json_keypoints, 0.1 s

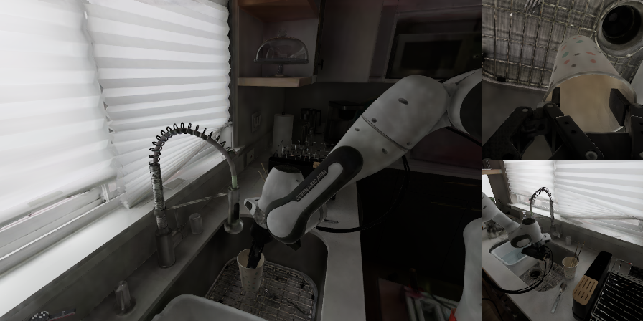R 551 -7 -11, 26 9 -96, -25 97 2, 51. Camera 329 527 558, 40 -84 -36, -90 -43 0
{"arm": {"points": [520.0, -17.4, 104.9, 560.2, -41.5, -11.2, 542.3, 27.6, -9.8]}}

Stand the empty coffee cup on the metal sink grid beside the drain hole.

{"arm": {"points": [542.3, -4.2, 56.1, 584.7, -28.5, -59.1, 565.9, 40.1, -58.5]}}
